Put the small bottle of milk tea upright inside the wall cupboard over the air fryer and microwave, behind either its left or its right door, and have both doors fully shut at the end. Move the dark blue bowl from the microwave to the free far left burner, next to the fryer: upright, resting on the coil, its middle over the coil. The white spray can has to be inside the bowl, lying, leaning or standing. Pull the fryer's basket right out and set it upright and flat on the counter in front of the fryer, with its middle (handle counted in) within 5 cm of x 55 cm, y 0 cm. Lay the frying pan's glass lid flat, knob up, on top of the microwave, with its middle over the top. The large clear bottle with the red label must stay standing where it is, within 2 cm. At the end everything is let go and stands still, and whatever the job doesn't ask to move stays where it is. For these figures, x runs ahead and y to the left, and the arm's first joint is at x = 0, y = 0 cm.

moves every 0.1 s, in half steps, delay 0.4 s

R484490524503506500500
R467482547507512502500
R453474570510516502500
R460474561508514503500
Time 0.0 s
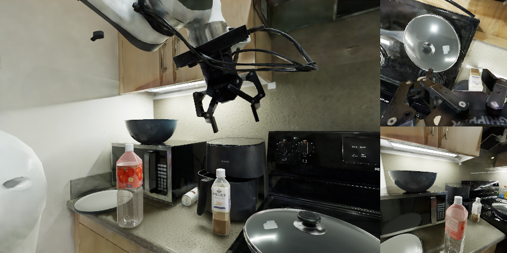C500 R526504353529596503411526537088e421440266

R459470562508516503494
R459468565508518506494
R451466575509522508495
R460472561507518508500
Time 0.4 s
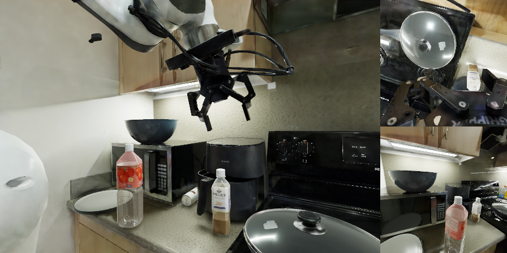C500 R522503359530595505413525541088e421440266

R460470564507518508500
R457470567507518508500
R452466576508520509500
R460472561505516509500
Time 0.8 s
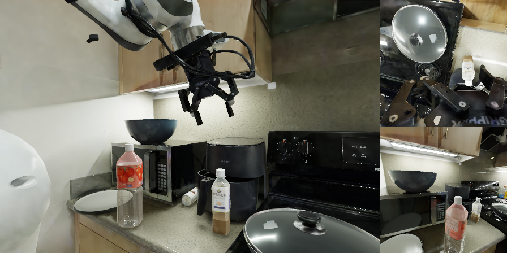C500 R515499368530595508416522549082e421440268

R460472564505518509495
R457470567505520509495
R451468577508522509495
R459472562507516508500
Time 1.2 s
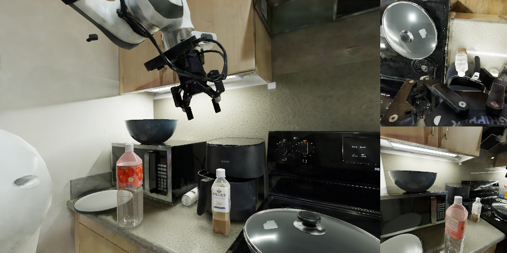C500 R509496377530595510420519557082e421438271

R457474567507516508500
R456474568507518508500
R448472577508522509500
R457476564505518509500
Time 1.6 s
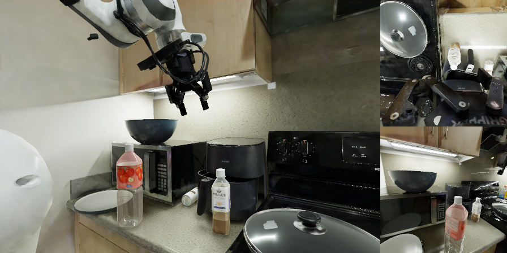C500 R503492386529595512424515564076e423437275

R457478567505518509494
R455478571505518509494
R448476580508520509495
R457480564505516509500
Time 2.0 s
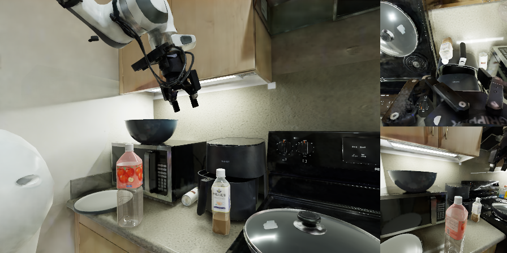C500 R497489396529595514430511570076e424436278

R456480568505518509500
R455480571506520510500
R448480580508522509500
R459484565505518509500
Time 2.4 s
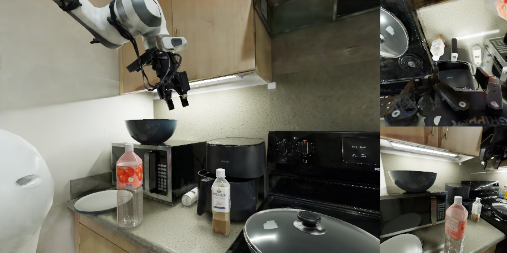C500 R490487405529594516435507576070e425435283

R458486568505518509493
R458484571505520509493
R453482580507522508494
R463486564505518506500
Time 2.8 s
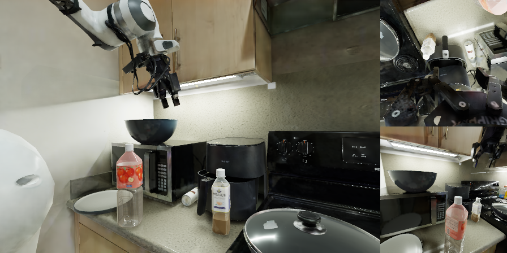C500 R483485415529594519442502581070e427433288

R467486566504518505500
R470486569505520503500
R463486580507522505500
R471488565505518503500
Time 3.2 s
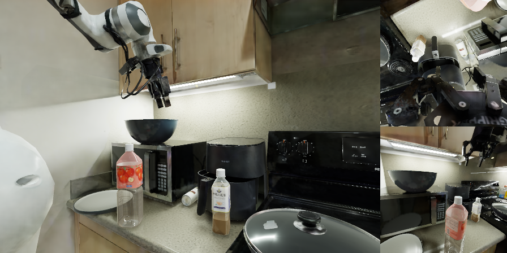C500 R476483425527594521449496586063e429433294

R470490569505518503493
R471490573505520503492
R462488584508524503494
R470490569505518503500
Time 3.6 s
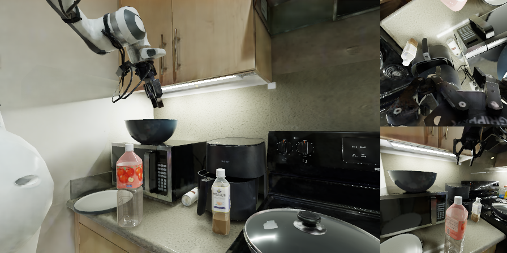C500 R469483434527594523456491589063e432432300

R468490570504518505500
R467490574504520505500
R461488580507522505500
R464490568505518506500
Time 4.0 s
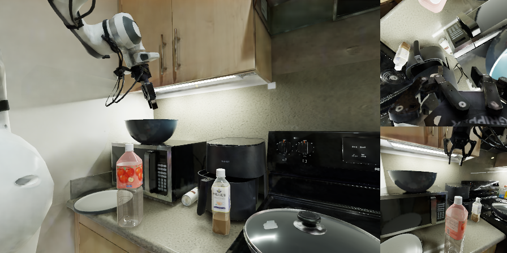C500 R462482444528593525464486592056e435433307

R467492563504516505492
R475492556504514505492
R477492552503514503493
R478492545503512503500
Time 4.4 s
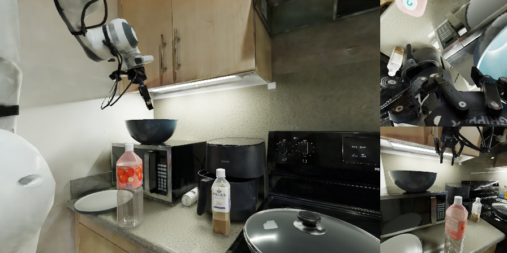C500 R457482453529592527472481594056e439434315

R482492537501510504500
R485492532500508503500
R488492526500508503500
R490492525501508502500
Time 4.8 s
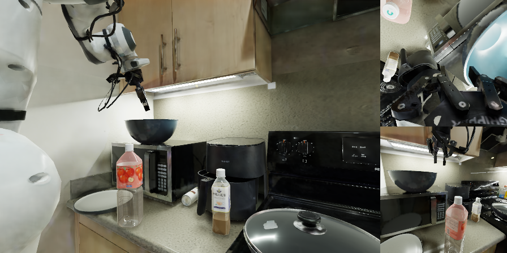C500 R452482460530591528478478595048e443436322

R488494523501508502500
R490494522500508500500
R493494517
R495494512
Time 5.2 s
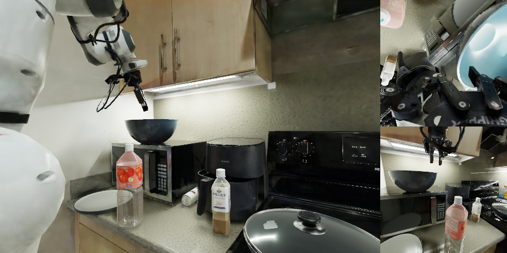C500 R450482464529591528482476595048e444438327

R499494508
R501492504
R501492504
R500494503
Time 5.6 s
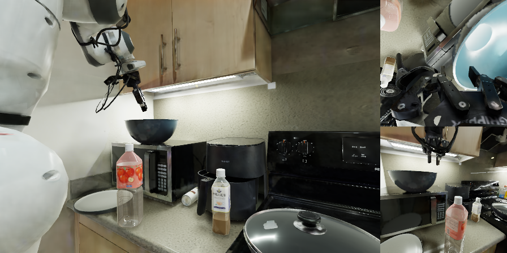C500 R448482467530591529484475596048e445439329

R498496504
R498498504
hold
hold
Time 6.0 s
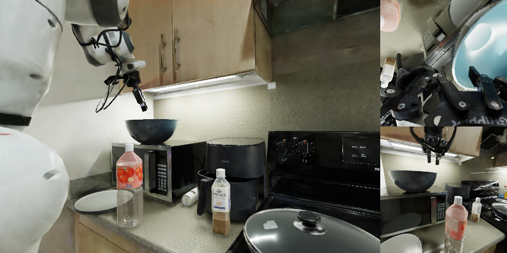C500 R448481467530591528485476596048e445439330

hold
hold
hold
hold
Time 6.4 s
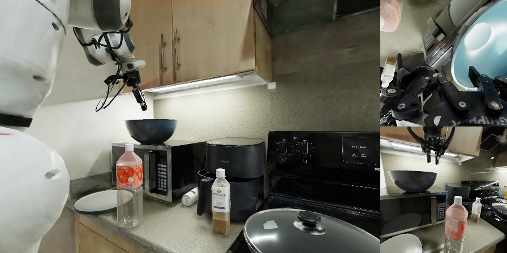C500 R448481468530591527485476596048e445440332

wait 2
R511526506
R517548514
R520556517
R521562521
R523556520
R521550518
R520542514
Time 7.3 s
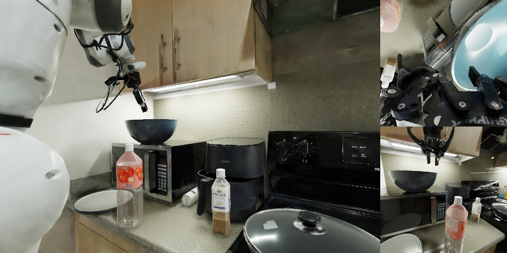C500 R449483468530592526485477596048e446441333

R518532511
R515526508
R515524508
R515524508
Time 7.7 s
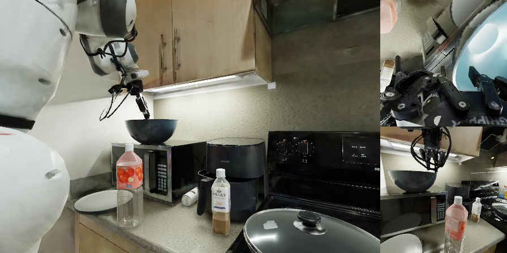C500 R451491471530592526486478596048e447442335

R515526508
R515526508
R514520507
R511514504
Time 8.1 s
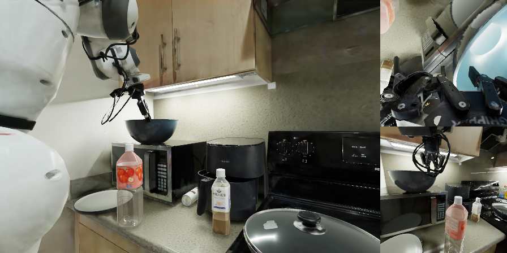C500 R452494472530592526486478596048e448442336

R510510502
R510506502
R510506502
R510506502
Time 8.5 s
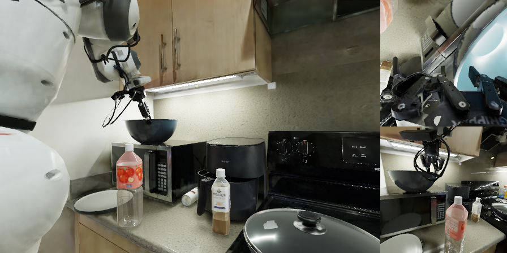C500 R453497473530592526486478596048e448443336

R510506499503500500460
R507504496503500500460
R503500495502500499460
R499496493500500500465
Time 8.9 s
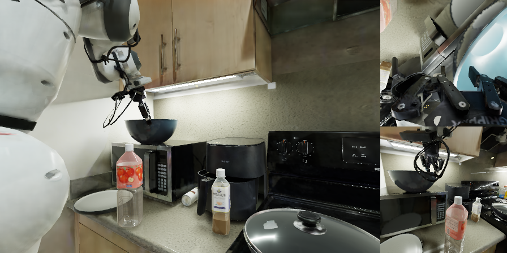C500 R453497473530592526485477596048e448443336

R496494493500500500475
R498494494500500500485
R499498496498500501493
R499500498498500501493
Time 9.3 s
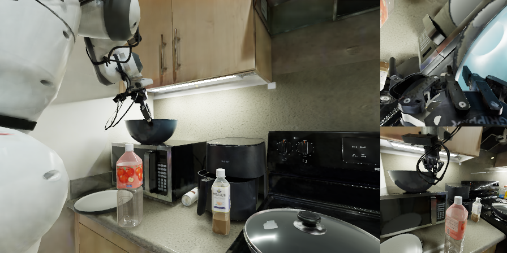C500 R454499474530591528485476596020e449443336

R500500500500500503493
hold
hold
hold
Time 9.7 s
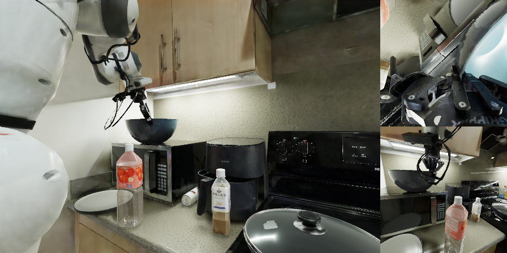C500 R454498473531591528485476596007e448442335

hold
hold
hold
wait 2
R498472494
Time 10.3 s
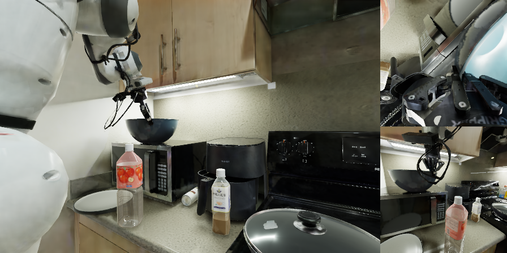C500 R454498473530591528486476596007e448442335

R498446489
R514432467
R529424448
R537432442
R549450428
R554470419
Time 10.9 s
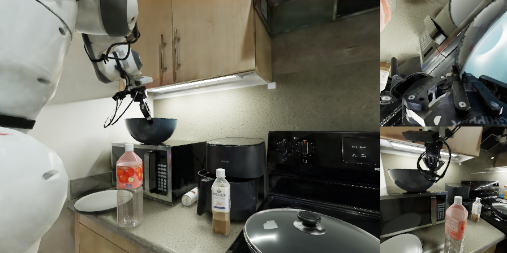C500 R454496472529592528486476596007e448441334

R557482410499502496493
R545488429
R546486431502502493493
R546486431503502495493
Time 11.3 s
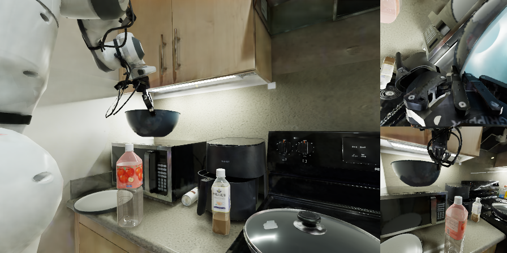C500 R459487465528592528486475596007e446438327

R552484423
R544486438
R547484435
R547486432
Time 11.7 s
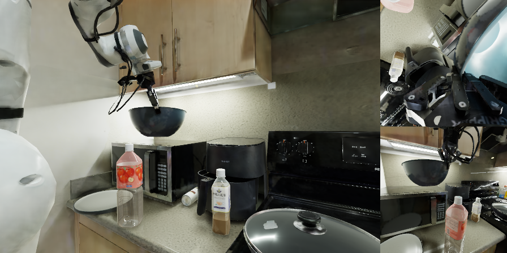C500 R467486454529592526487477596007e442435317

R553486427
R544488441
R545488439503500495493
R547488438
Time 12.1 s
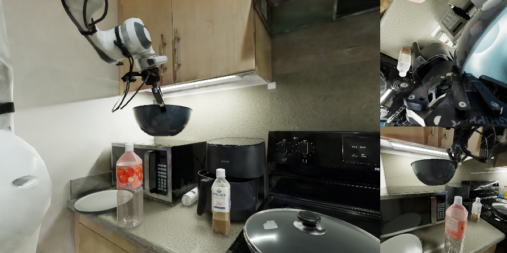C500 R474484445529592526488477597007e438433309

R556490433503502497493
R546490446
R551490445
R551490445
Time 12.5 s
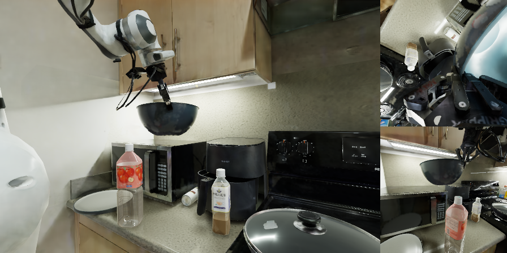C500 R481483435530592526488477597007e434432301

R558492439502500496493
R547492451
R549494449
R552494450503500497493
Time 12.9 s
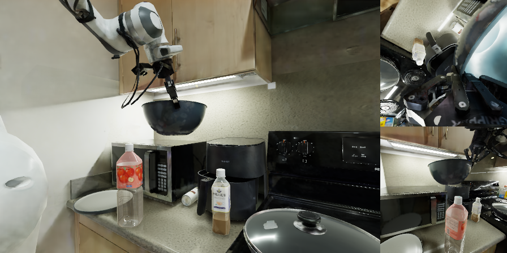C500 R489483426530592525490477597007e431432295

R562494443
R551494455502500496493
R554494453502502496493
R556496454
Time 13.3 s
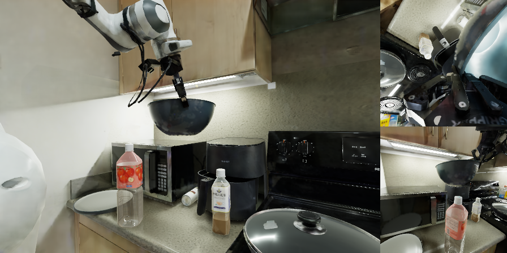C500 R498483417530592525491477597007e429433291

R563498448
R552496460
R555498457502502496493
R557496456
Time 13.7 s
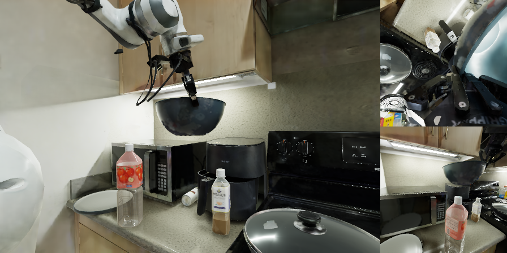C500 R506483409530592524492477597007e428433288

R566498448
R555496460502502496493
R558496457
R560496456
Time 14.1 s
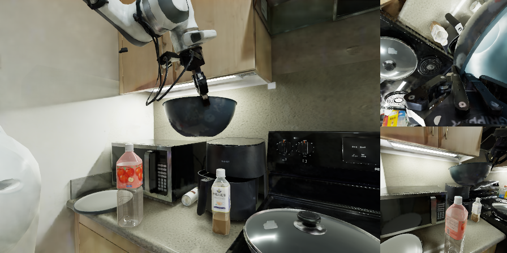C500 R515484401531592524494477597007e427434285

R567498449502502496493
R555496460
R557496459
R560496459
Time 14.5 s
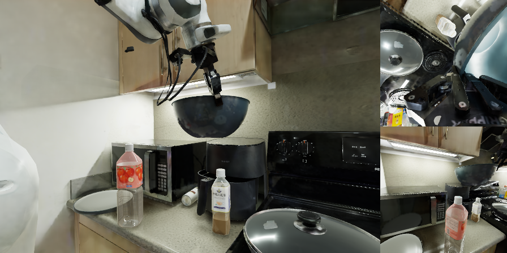C500 R524484393531592524495476597007e427434284

R567496452500500497493
R557496461
R561498463500502497493
R566502463
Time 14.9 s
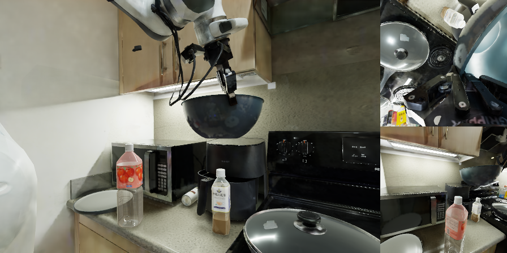C500 R533485385532592524497476597007e428434283

R575504458500502497493
R564504470
R570512474
R574518478497500497493
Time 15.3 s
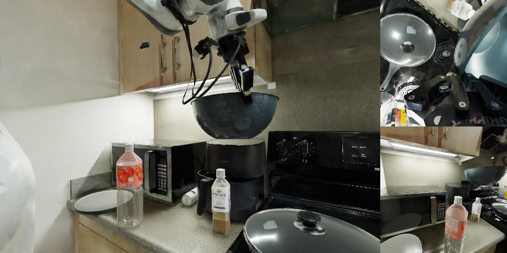C500 R541485376532592524498475597007e429434282

R585524476497502497493
R573520484
R574528491
R578536498
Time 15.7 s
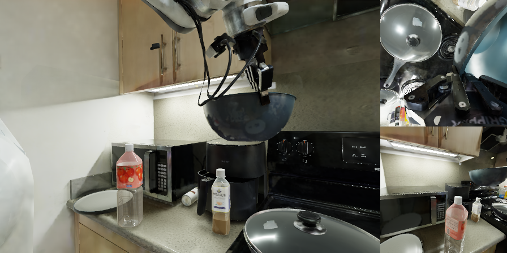C500 R549487369533591524499475597007e430434283

R585544500
R575536504
R574542509497500497493
R576546514
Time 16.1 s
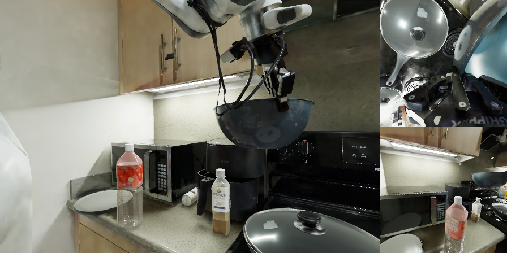C500 R558492364533591523501475597007e434433285

R577552518
R568544517
R565540517496500498493
R560532520
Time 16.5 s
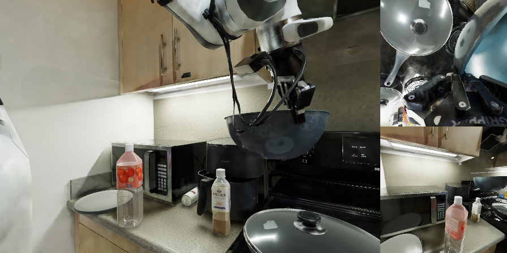C500 R567500362533591523501475597007e440432289

R554526519
R551522519
R545518519
R540514518
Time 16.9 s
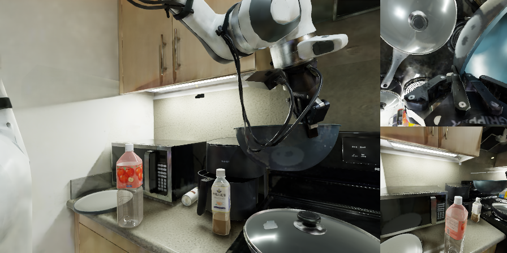C500 R574508361533591523502475597007e446432294

R537510518
R534508518
R533508516
R533508516
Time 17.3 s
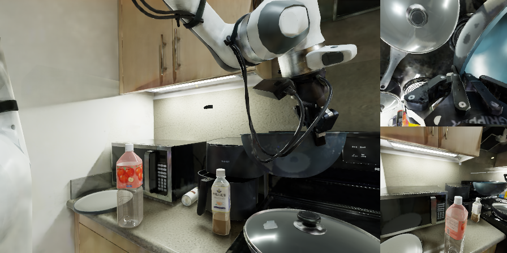C500 R578513362533591523503475597007e450432297

R529506518
R526502517
R523498517
R520494517
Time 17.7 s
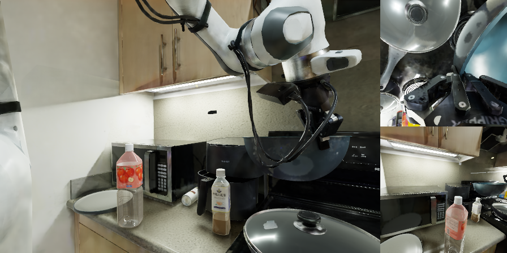C500 R580515362534591522503475597007e452433299

R520494517
R520494517
R517496517
R512498514
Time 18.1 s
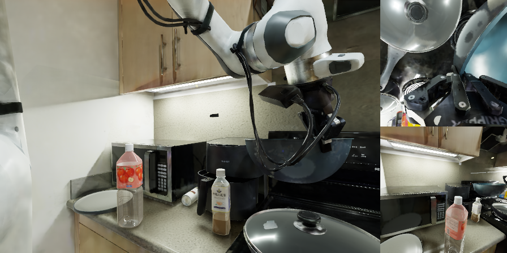C500 R581516362534592522503475597007e454433300

R504500510
R498500507
R494500502
R494498500
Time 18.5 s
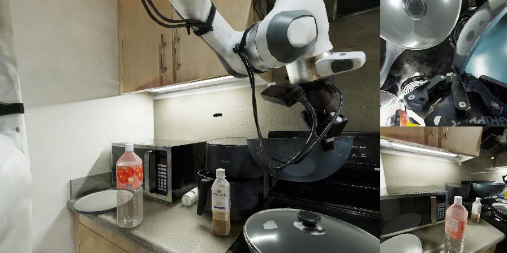C500 R584515363534591522502476597007e455433301

R495498497
R495498497
R495498497
R495498497
